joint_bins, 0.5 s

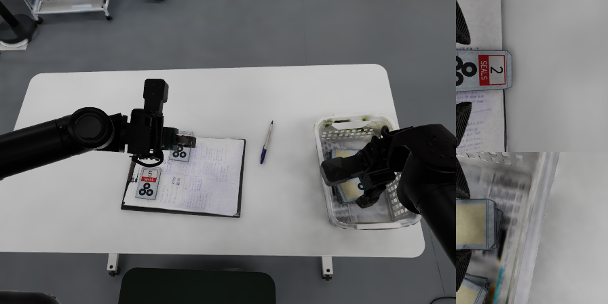R joints -40 -75 57 -86 11 -7 70, 391 -471 44, -3 4 -100, 96 28 -1, 57. L joints -73 22 -91 -83 130 24 64, 517 -5 64, 37 -7 -93, -10 -99 4, 64. Camera 133 -214 858, 41 8 -91, 3 -100 -7

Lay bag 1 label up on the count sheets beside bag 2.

113 128 115 150 71 110 169 113 141 166 133 69 93 107 93 171
